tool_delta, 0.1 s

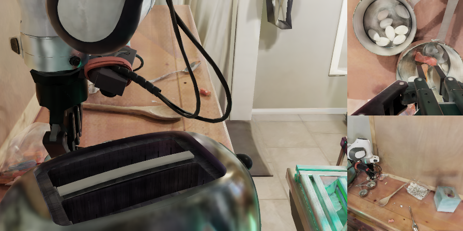R -161 374 566, 0 100 0, -3 0 -100, 18. Camera 702, 0 45 89, 100 0 0

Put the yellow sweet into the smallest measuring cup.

R503500497500500500499
